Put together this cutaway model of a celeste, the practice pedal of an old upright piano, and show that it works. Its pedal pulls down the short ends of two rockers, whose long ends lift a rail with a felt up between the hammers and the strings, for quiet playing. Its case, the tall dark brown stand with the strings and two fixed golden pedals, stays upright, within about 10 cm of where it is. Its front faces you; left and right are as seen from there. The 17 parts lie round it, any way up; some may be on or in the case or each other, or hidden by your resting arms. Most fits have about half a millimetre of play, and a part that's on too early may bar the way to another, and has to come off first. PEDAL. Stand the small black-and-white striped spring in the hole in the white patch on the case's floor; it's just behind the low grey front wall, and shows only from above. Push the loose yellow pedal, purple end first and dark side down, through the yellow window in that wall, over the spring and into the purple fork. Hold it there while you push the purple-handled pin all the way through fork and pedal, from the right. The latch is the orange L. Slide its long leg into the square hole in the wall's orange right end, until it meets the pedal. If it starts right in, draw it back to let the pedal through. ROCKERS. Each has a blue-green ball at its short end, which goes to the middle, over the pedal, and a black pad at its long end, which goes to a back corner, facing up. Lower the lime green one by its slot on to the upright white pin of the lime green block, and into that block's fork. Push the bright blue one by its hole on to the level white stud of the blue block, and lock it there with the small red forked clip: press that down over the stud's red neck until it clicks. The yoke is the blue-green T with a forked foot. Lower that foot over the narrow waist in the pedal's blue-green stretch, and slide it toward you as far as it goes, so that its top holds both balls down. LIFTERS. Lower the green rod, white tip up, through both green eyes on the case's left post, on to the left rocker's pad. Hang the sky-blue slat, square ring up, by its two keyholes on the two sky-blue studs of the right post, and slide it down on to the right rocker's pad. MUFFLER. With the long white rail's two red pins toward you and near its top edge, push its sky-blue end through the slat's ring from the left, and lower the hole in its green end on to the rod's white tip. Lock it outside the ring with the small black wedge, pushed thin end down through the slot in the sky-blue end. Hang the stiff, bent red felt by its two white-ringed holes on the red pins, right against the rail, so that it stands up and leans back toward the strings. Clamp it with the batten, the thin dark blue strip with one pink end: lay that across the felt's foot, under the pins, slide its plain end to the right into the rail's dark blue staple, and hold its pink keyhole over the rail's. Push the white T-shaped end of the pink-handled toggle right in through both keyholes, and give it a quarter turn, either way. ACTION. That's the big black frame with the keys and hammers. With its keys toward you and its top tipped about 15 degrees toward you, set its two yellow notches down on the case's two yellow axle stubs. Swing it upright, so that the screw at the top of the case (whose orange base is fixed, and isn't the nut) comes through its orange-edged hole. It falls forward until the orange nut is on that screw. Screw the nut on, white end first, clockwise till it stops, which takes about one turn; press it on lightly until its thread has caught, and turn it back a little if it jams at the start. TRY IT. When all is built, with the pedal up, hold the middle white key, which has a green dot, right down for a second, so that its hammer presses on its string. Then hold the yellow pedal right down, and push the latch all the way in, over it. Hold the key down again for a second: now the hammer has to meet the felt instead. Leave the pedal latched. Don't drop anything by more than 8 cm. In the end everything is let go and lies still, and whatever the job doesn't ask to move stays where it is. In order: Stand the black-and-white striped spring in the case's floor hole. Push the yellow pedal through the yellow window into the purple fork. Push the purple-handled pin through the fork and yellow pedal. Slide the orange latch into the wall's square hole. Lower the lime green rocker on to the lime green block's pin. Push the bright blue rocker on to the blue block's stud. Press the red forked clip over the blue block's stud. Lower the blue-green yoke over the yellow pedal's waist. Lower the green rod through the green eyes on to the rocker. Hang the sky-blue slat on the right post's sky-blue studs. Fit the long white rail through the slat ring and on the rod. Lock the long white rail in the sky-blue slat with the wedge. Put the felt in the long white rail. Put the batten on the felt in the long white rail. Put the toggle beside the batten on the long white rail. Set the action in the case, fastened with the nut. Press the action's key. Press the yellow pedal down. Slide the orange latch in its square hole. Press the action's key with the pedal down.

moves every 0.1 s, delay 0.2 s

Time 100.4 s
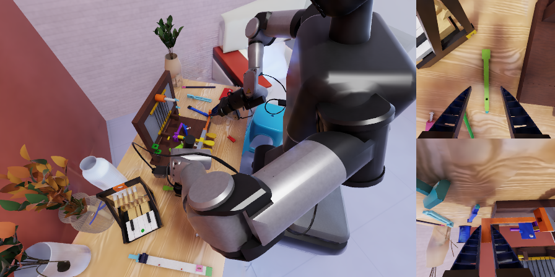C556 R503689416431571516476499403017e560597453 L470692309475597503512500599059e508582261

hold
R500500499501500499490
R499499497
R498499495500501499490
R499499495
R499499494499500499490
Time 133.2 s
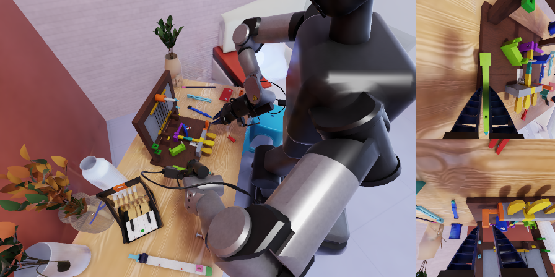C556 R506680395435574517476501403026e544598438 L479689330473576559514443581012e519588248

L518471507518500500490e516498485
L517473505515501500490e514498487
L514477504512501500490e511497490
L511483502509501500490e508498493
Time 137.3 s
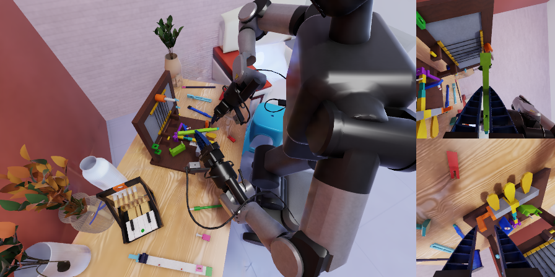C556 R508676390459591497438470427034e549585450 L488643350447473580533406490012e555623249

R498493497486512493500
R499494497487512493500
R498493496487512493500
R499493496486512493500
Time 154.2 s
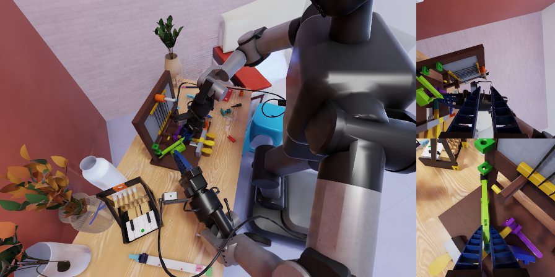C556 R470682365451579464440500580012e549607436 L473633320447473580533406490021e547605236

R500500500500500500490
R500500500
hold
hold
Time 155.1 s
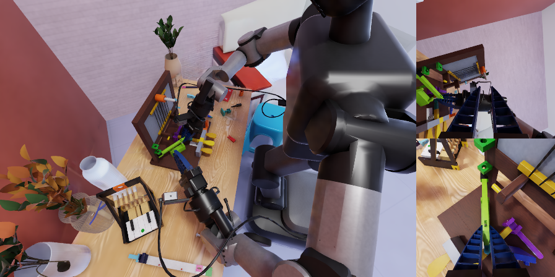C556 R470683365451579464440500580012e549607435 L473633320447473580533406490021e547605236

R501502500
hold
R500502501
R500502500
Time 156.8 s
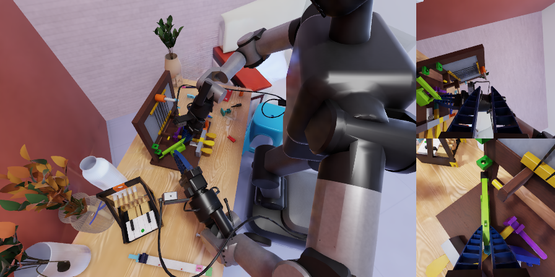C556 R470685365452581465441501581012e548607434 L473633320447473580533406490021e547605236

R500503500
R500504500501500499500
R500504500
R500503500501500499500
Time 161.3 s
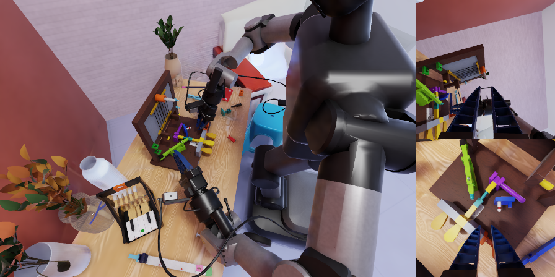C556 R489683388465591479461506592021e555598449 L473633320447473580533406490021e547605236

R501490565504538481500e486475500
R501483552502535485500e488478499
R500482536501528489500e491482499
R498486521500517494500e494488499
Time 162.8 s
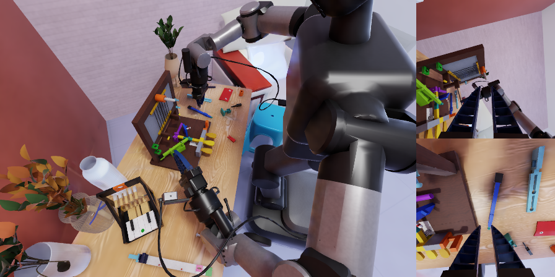C556 R490682424499600497541503591021e546586447 L473633320447473580533406490021e547605236

R492521517502509498500e489508484
R495513512501506499500e493505489
R498505506e498502496
R498501503
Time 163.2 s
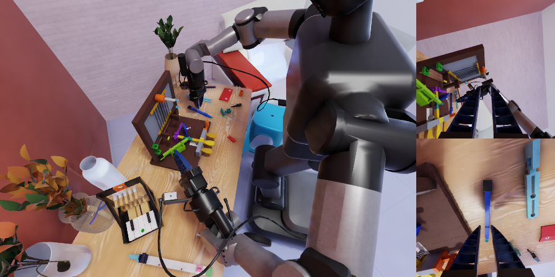C556 R488691430502600498552500585021e542589441 L473633320447473580533406490021e547605236

hold
hold
hold
hold
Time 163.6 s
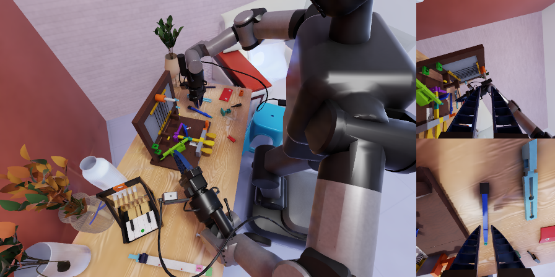C556 R488692431503600498554500584021e542590440 L473633320447473580533406490021e547605236

R499505499500500501507
R500511499500500501507
R502516500501500500505
R503517501
R503515500
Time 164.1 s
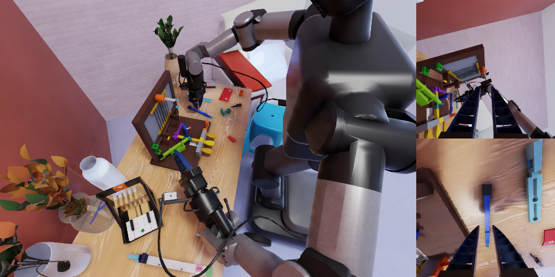C556 R487694430501600498554501584026e542591439 L473633320447473580533406490021e547605236

R503512502
R502511502
R502511501
R503511500
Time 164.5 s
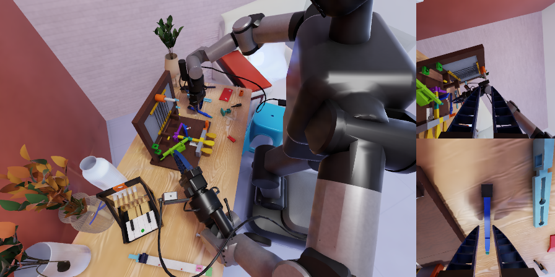C556 R487699430501600499553500585027e541594437 L473633320447473580533406490021e547605236

R503510501
R502508501
R502504501500501499473
R502502500500501499473
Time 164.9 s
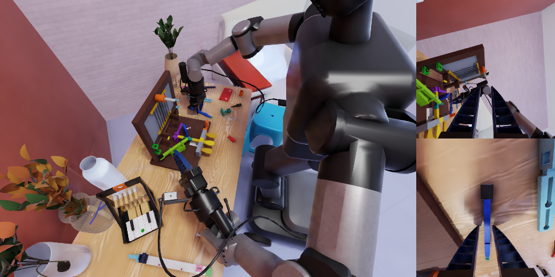C556 R487702430501600499553500585027e541596434 L473633320447473580533406490021e547605236

R502501501500500499485
R501501500500500500489
R501501500500500500489
R501501501500500500489
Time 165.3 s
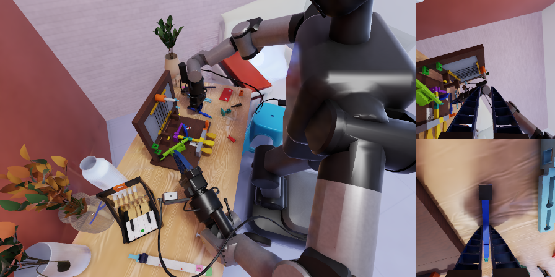C556 R487703430502600499554500584012e540597433 L473633320447473580533406490021e547605236

R502495502
R501489501
R500485501
R498484499
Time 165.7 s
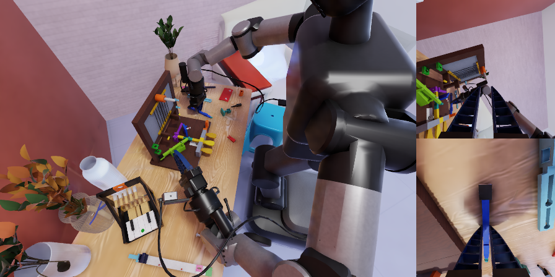C556 R488702430502600499554500584012e541596435 L473633320447473580533406490021e547605236

R498489500
R498494500
R499498500
R499498500
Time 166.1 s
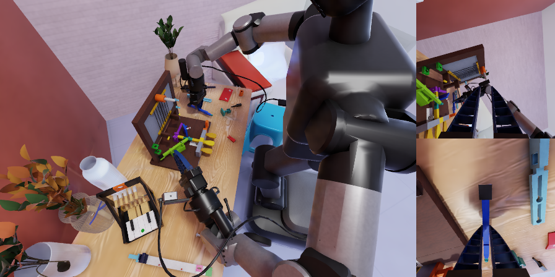C556 R488697431502600499554500584012e541593438 L473633320447473580533406490021e547605236

hold
hold
hold
hold
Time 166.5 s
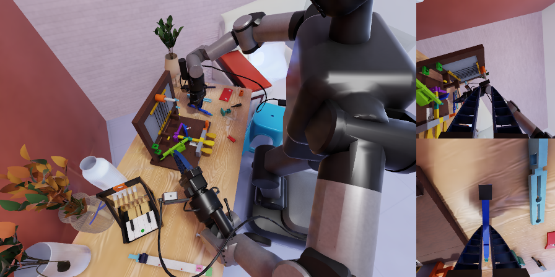C556 R488697431502600499554500584012e542593438 L473633320447473580533406490021e547605236

hold
R500500499e500500499
R503500496500501499490e500500500
R506499491499502498490e501500502
R509498487499504498490e503500504
R511497484499505498490e504499506
R515498481499506497490e505499507
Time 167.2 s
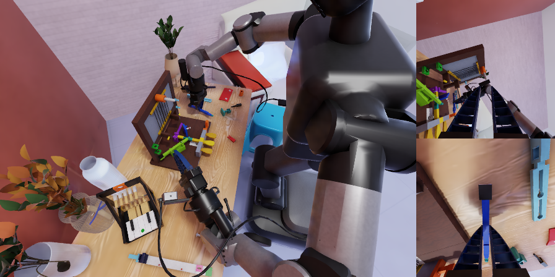C556 R489696428504600499556499583012e542593439 L473633320447473580533406490021e547605236

R517497479500507497490e505499507
R520495478500507497490e506499508
R522493477500507497490e507499509
R523491477500508497490e508499509
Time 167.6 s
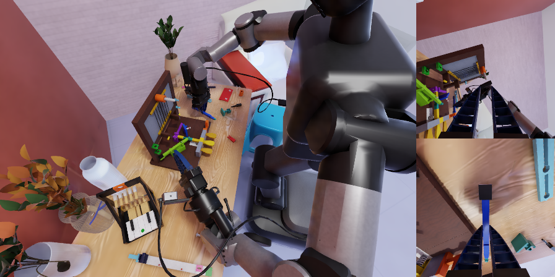C556 R495695421507600498565497576012e543592441 L473633320447473580533406490021e547605236

R524490476500508498490e508499509
R525489478501508499490e508498510
R526488479502508499490e508498509
R526487480502509499490e507498508
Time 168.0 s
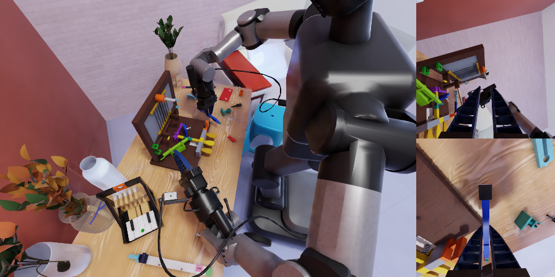C556 R504691412510599498574494567012e546591445 L473633320447473580533406490021e547605236

R525487481501509500490e507498508
R524487484501508500490e508498508
R523487486501507500490e507498507
R521487487501507501490e507498507
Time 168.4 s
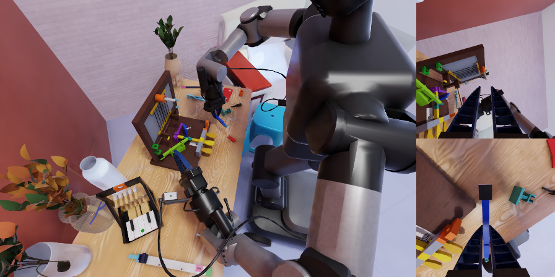C556 R514685405510599500583491555012e549590448 L473633320447473580533406490021e547605236

R520487489501507502490e507498507
R518488491501506502490e506498506
R516490492501505501490e505499505
R513492494500504501490e504500503
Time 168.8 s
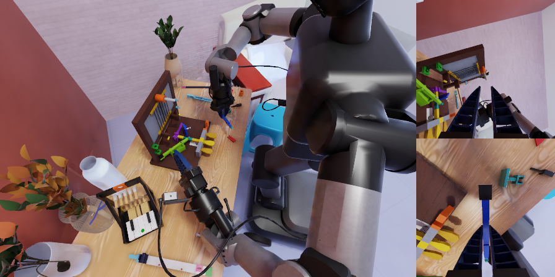C556 R522680400509600502589492545012e552589451 L473633320447473580533406490021e547605236

R509495495500503501490e504500503
R505497498e502500502
R503499498e501500501
hold
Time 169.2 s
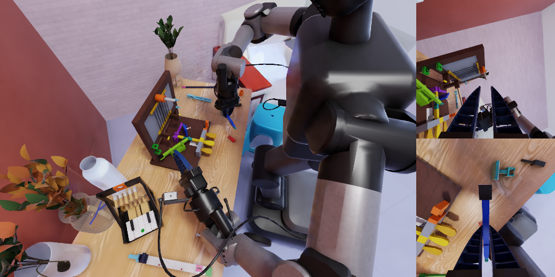C556 R526677398507600502591493540012e553589452 L473633320447473580533406490021e547605236

hold
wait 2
R498506493499503500490e497505496
R491520474499509501490e488516483
R486535452498514502490e478527466
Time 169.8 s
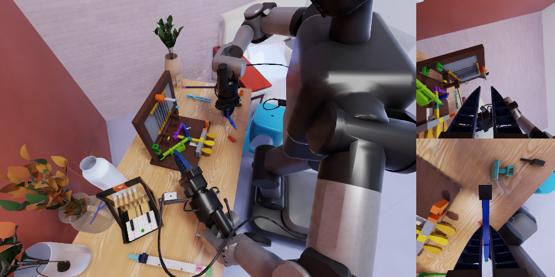C556 R526677398507600502592493539012e552590451 L473633320447473580533406490021e547605236

R487543435497516503490e474532453
R490543432498515503490e477531447
R495535439498511503490e482525450
R497522459499507502490e490515466
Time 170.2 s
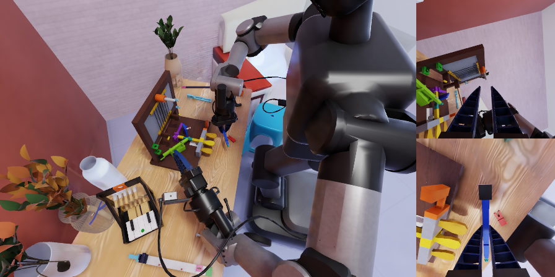C556 R521691378503600498598498518012e545599439 L473633320447473580533406490021e547605236

R499509483e496506485
R499502496
hold
hold
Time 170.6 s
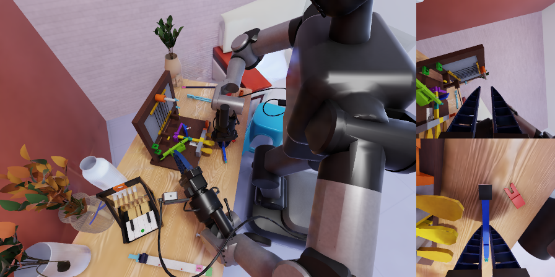C556 R520699364501600497600500510012e541605426 L473633320447473580533406490021e547605236

hold
R499502500
R499504500
R499505500
R500505500
R501504500
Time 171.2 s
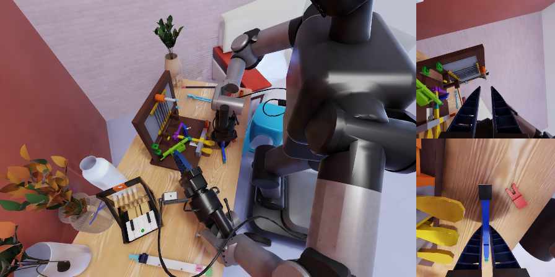C556 R520699364500600497600500510012e541605426 L473633320447473580533406490021e547605236

R501504500
R501505500
R501506500
R502504499
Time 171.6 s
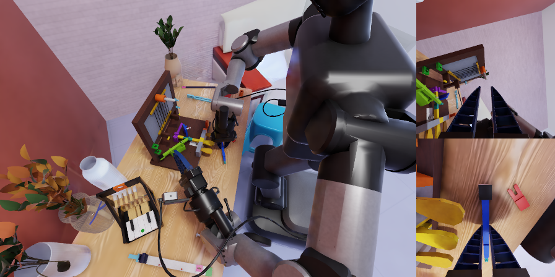C556 R519701364500600497600500510012e542606426 L473633320447473580533406490021e547605236

R502503499
R501503500
R501503500
hold
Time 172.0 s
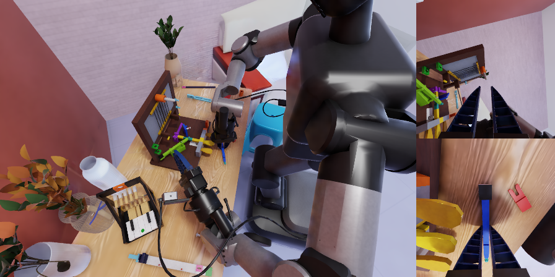C556 R519702364500600497600500510012e542606425 L473633320447473580533406490021e547605236

hold
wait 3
R500500500500500500514
R500500500500500500510
R500500500500500500508
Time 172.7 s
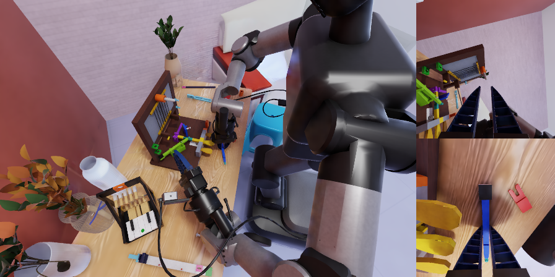C556 R520703364500600497600500510012e542607425 L473633320447473580533406490021e547605236

hold
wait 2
R500494500
R500488500
R499484500
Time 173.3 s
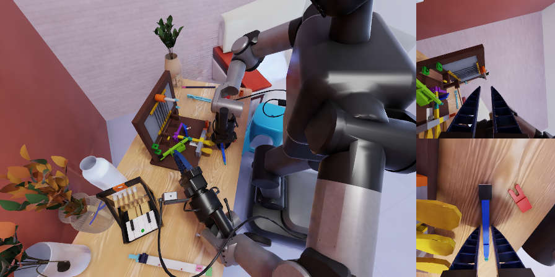C556 R520703364500600497600500510021e542606425 L473633320447473580533406490021e547605236

R498484500
R498484501
R498483501
R498483500
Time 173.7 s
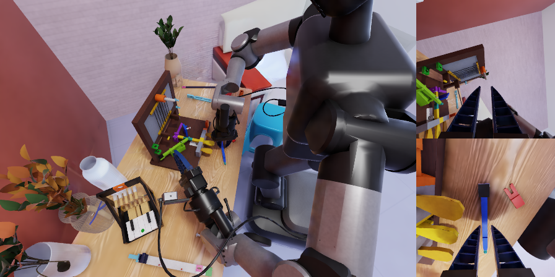C556 R520697364501600497600500510021e541604427 L473633320447473580533406490021e547605236

R498484500
R498490500
R498496500
hold
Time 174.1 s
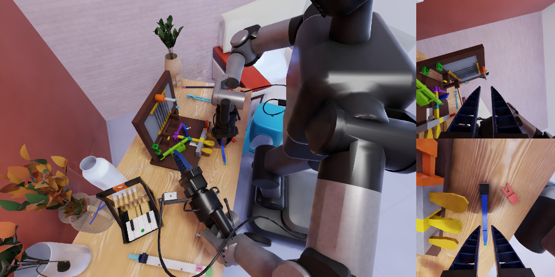C556 R520692364501600497600500510021e540602428 L473633320447473580533406490021e547605236

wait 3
R493486514e503494512
R480458545500501499500e511481536
R471436570e520469553
R476442561500501502500e520472544
